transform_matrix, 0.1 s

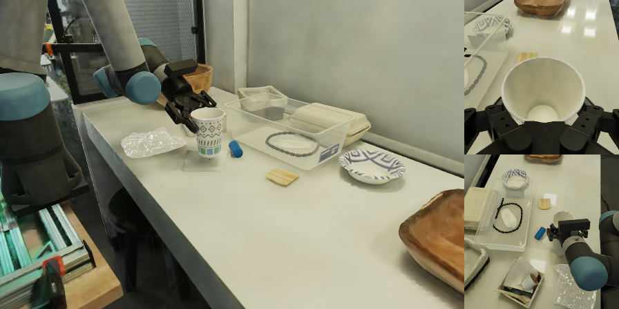R 381 -87 118, 14 -80 -59, -99 -17 0, 79. Camera -58 -685 406, 59 67 -46, 74 -67 -2
matrix: 0.099 -0.986 0.138 0.381 -0.578 -0.169 -0.798 -0.087 0.810 -0.001 -0.586 0.118; gripper: 0.079

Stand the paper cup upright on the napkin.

matrix: 0.097 -0.985 0.141 0.377 -0.577 -0.172 -0.799 -0.062 0.811 -0.004 -0.585 0.094
